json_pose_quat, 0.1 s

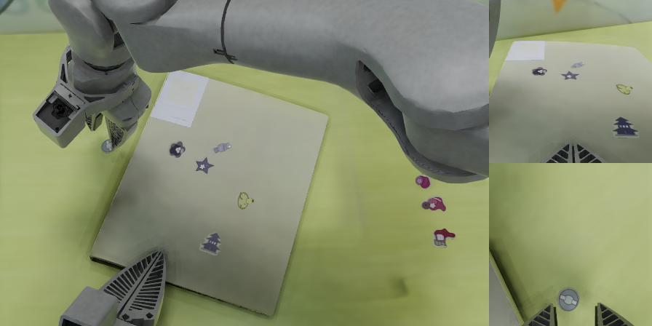R 555 216 45, 21 17 -96, 61 74 27, 30. L 362 147 28, 83 -37 -42, -41 -91 0, 0. Camera 34 55 817, 51 -3 -86, -6 -100 0
{"right": {"position": [0.555, 0.216, 0.045], "rotation": [0.072, 0.339, 0.931, 0.117], "gripper": 0.030}, "left": {"position": [0.362, 0.147, 0.028], "rotation": [0.112, 0.824, -0.176, 0.527], "gripper": 0.000}}

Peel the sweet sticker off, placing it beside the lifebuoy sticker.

{"right": {"position": [0.557, 0.215, 0.051], "rotation": [0.073, 0.339, 0.930, 0.118]}}
